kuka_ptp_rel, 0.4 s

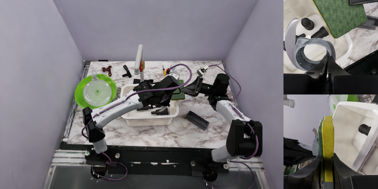R joints 1 87 52 24 -72 59, 331 -125 260, 27 96 -5, 32 -14 -94, 13. L joints -60 98 106 -59 -18 -30, 250 -37 276, 58 -35 -73, -42 -90 10, 4. Camera -162 30 974, 53 8 -85, 10 -99 -3

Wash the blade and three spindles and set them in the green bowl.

R: PTP_REL {A1 -10.10, A2 -11.71, A3 -6.06, A4 -9.10, A5 -1.41, A6 -2.73}
R: GRIP(0.0)
L: PTP_REL {A1 2.29, A2 2.47, A3 3.06, A4 -3.66, A5 2.71, A6 8.02}
L: GRIP(0.0)
